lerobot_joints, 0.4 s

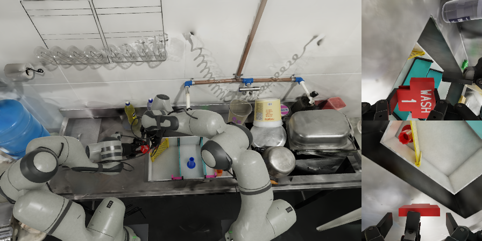R joints 23 43 17 -88 18 128 74, 506 188 97, -27 33 -90, -77 -64 0, 88. L joints 70 40 -65 -143 -75 167 52, 496 215 65, 39 -67 -63, 41 -49 77, 60. Camera -122 16 1250, 56 -3 -83, -5 -100 0
{"right_j1.pos": 23.1, "right_j2.pos": 43.0, "right_j3.pos": 17.3, "right_j4.pos": -88.4, "right_j5.pos": 17.7, "right_j6.pos": 127.6, "right_j7.pos": 74.0, "right_grip.pos": 99, "left_j1.pos": 69.6, "left_j2.pos": 40.3, "left_j3.pos": -65.2, "left_j4.pos": -142.8, "left_j5.pos": -74.9, "left_j6.pos": 167.4, "left_j7.pos": 51.6, "left_grip.pos": 68}

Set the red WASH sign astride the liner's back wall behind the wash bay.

{"right_j1.pos": 23.5, "right_j2.pos": 44.5, "right_j3.pos": 17.5, "right_j4.pos": -88.2, "right_j5.pos": 17.8, "right_j6.pos": 129.0, "right_j7.pos": 73.7, "right_grip.pos": 100, "left_j1.pos": 69.6, "left_j2.pos": 40.3, "left_j3.pos": -65.2, "left_j4.pos": -142.8, "left_j5.pos": -74.9, "left_j6.pos": 167.4, "left_j7.pos": 51.6, "left_grip.pos": 23}
